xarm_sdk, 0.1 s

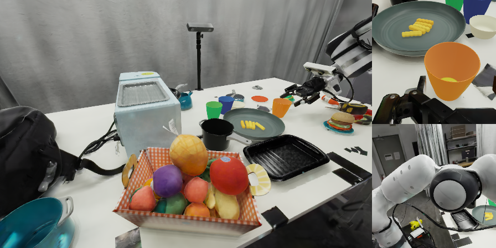R 632 -294 71, 42 77 -48, 88 -48 0, 87. Camera 409 515 378, 67 -53 -52, -63 -77 -3
arm.set_servo_cartesian([631.9, -294.3, 71.2, 179.8, -61.2, 61.6])
arm.set_gripper_position(846)

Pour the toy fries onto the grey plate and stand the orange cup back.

arm.set_servo_cartesian([607.1, -328.0, 113.9, 180.7, -60.1, 61.7])
arm.set_gripper_position(850)
